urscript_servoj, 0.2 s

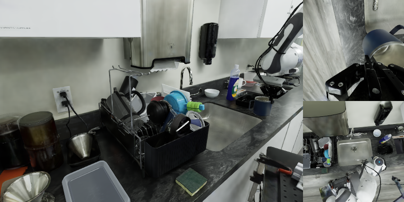R joints -61 20 -8 -127 -18 155 61, 204 -554 113, -10 -20 -98, 91 -41 -1, 6. Camera 246 554 446, 55 -76 -35, -81 -59 -1
servoj([-1.0609, 0.3537, -0.1332, -2.2106, -0.3185, 2.7061, 1.0608])
rq_move(238)

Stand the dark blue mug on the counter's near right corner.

servoj([-1.1459, 0.3947, -0.1448, -2.1674, -0.2851, 2.7270, 0.9743])
rq_move(255)
